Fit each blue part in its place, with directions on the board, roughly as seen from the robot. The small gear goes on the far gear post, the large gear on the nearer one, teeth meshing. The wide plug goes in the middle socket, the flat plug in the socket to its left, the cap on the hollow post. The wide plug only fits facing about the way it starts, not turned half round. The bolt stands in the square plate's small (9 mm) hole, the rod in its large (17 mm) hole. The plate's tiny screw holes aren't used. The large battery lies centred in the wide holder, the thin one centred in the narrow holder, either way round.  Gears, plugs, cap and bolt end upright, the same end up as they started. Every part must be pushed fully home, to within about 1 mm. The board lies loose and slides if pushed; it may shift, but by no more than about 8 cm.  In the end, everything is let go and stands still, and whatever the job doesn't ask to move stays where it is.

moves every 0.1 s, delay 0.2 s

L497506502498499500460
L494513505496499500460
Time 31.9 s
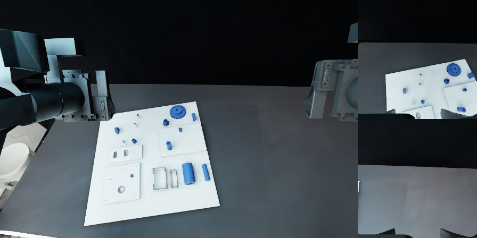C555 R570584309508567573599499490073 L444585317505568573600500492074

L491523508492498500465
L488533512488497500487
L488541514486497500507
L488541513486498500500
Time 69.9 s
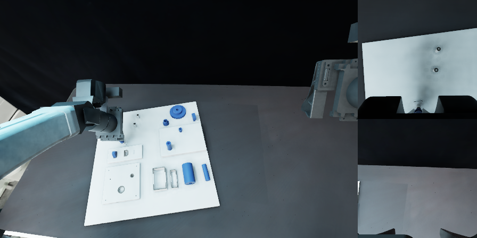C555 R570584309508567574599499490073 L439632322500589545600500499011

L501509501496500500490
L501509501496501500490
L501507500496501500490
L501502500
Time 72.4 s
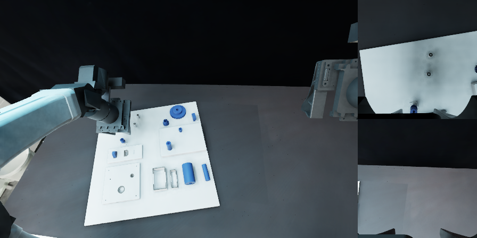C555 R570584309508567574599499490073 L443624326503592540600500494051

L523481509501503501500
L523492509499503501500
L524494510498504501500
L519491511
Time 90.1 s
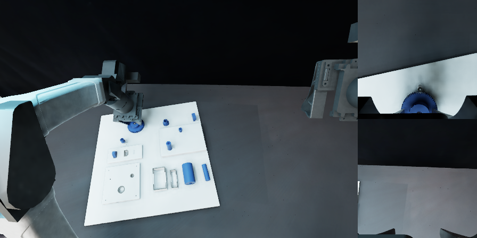C555 R570584309508567574599499490073 L447635339503592538600500492044

L541460497504511500500
L548467493504514499500
L545473492503514499500
L540475495504513499500
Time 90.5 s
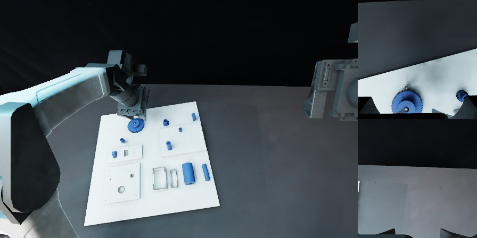C555 R570584309508567574599499490073 L457629339506593536599500483044

L535477500506512499500
L532481501506511499500
L528484501505510499500
L521489504505507499500
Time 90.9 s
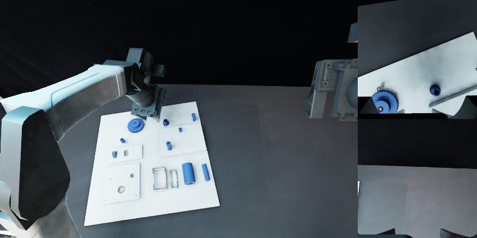C555 R570584309508567574599499490073 L468627336510593535596500473044

L515493506505505499500
L512496506504504499500
L511497508505504498500
L512496509506504498500
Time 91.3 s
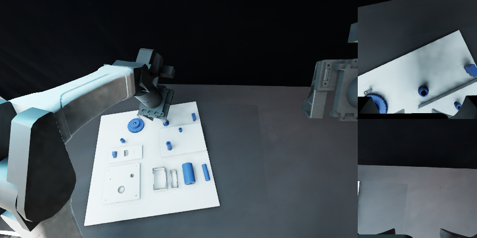C555 R570584309508567574599499490073 L472629336511594534595500470044

L513495510507504498500
L514496510507503498500
L513496508506503498500
L511494507506503498500
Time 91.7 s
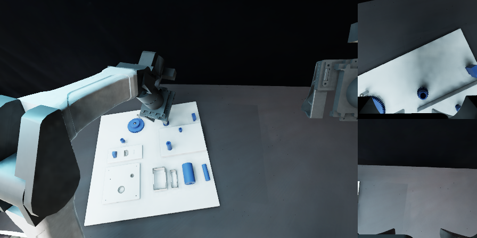C555 R570584309508567574599499490073 L473630336511594534595500469044

L508492506506502498500
L508491506506502498500
L508491506506502498500
L507491505505502498500
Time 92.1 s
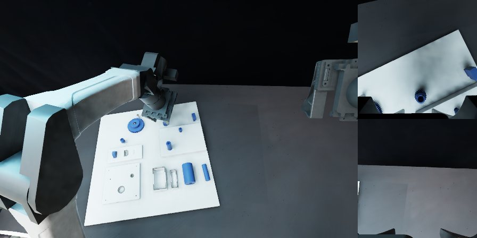C555 R570584309508567574599499490073 L474631337511593534595500469044

L506492504504502499500
L504492502503502499500
L502493501503501499500
L501493501
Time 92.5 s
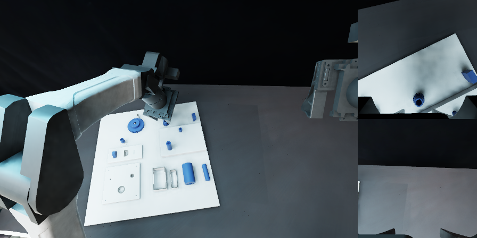C555 R570584309508567574599499490073 L475631338512592536595500468044

L500492500
L501490502
L501490502
L500494501
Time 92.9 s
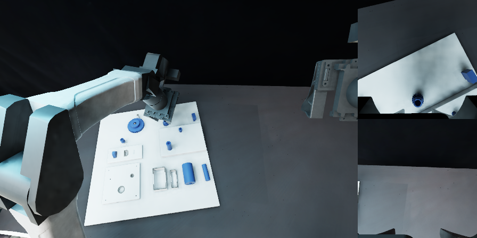C555 R570584309508567574599499490073 L475631338513592537595500468044

hold
hold
hold
hold
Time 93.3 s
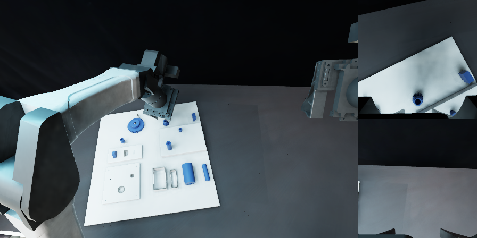C555 R570584309508567574599499490073 L475629338513591539595500468044

L500505502499500500487
L499509504499500500487
L500512506
L500515507
L500517507
L500520506
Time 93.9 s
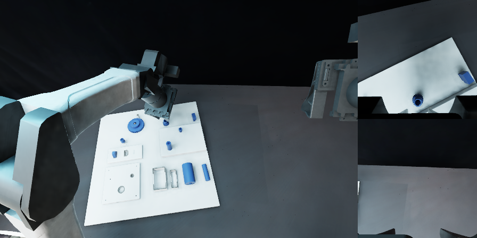C555 R570584309508567574599499490073 L476629339514591540595500468032

L500524506
L500526506497500501500
L499525504497500501500
L499521503497500501500
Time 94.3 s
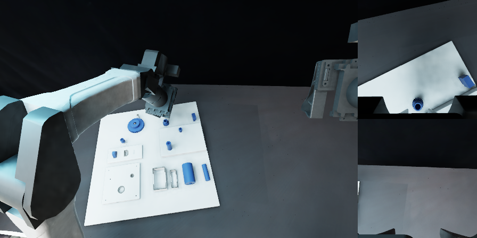C555 R570584309508567574599499490073 L476630340514590541595500468031

L499519502497500501500
L498519500496500501500
L498519500496500501500
L498519499496500501500
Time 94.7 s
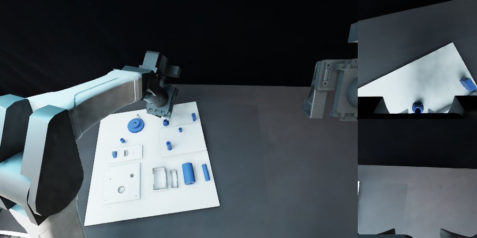C555 R570584309508567574599499490073 L476631341514590541595500468031

L498516499496500501500
L498509500
L499502501
L500498502
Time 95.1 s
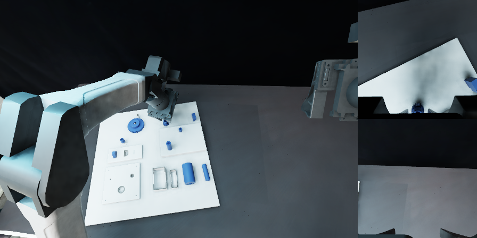C555 R570584309508567574599499490073 L476636340513592538595500467031

L501497502
L501497502
L501497502
L500497502
L500497501
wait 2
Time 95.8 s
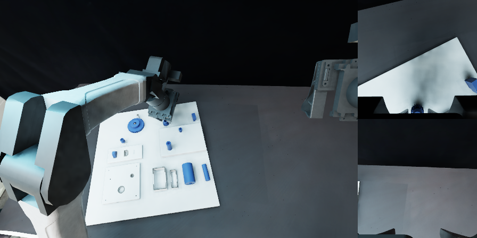C555 R570584309508567574599499490073 L477636341514591538594500467031

hold
L499499500500500500468
L499500500500500500468
L499499500500500500483
L499500499500500500488
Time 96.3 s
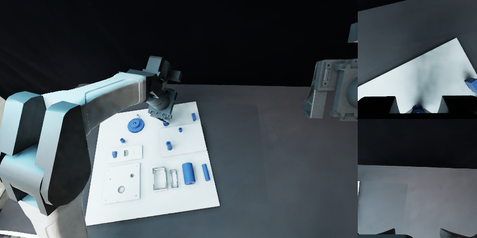C555 R570584309508567574599499490073 L477636341514591538594500467013

L499500500500500500488
L499500499500500500488
L501496500501500500490
L502492501502500499490
L503486502503500499490
L503480503505500498490
L500471503505500499490
L497462504505500499490
L488452506505498499490
L479447508505496499490
L467456508503492499490
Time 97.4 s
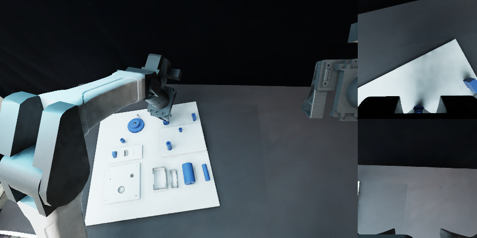C555 R570584309508567574599499490073 L476632342514591539594500467013

L459467507502488500490
L462479503500488500490
L463487502500488500490
L466489503501488500490
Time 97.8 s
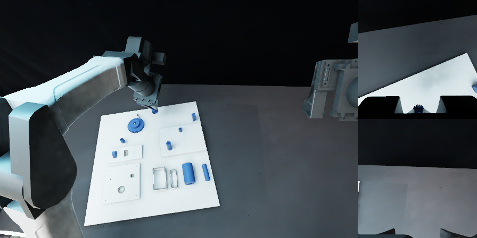C555 R570584309508567574599499490073 L464623347510590543597500477013

L471489505502489500490
L476495504502491500490
L482499504502494500490
L487502504502495500490
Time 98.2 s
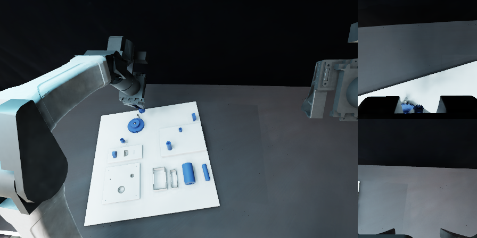C555 R570584309508567574599499490073 L454623348506590543599500486013

L491504504502496500490
L494507503502497500490
L496510502
L497514500
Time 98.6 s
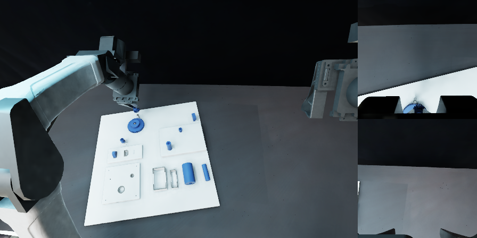C555 R570584309508567574599499490073 L450623349505590544599500489013

L497516499
L497517498
L498517499
L499515498
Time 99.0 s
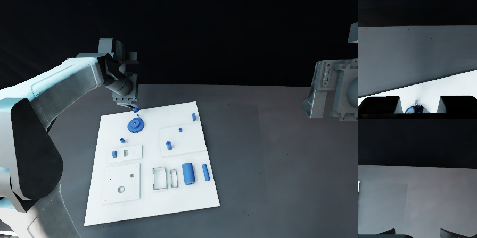C555 R570584309508567574599499490073 L449624350505589545599500490013

L499513498
L499512498
L499513497
L499513497
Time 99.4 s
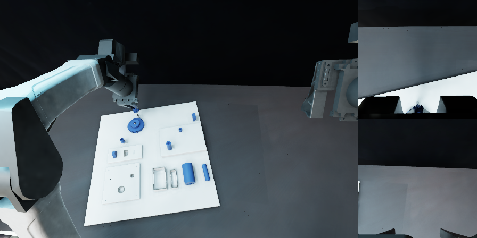C555 R570584309508567574599499490073 L449625350505589546600500490012

L499513496
L500511496
L500508498
L500504500
